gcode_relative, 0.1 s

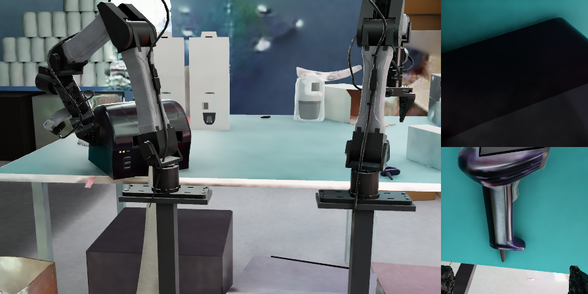R 315 -341 152, -1 1 -100, 12 -99 -1, 72. L 250 503 106, 53 -16 -83, 78 48 41, 94. Camera -1106 -31 369, 97 11 -21, 12 -99 -1

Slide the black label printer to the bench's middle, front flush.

T1 G91 G1 X0.0 Y0.0 Z0.0 A0.0 B0.0 C0.0 S72.1
T2 G91 G1 X0.5 Y0.6 Z-0.8 A0.4 B0.6 C-0.2 S94.0
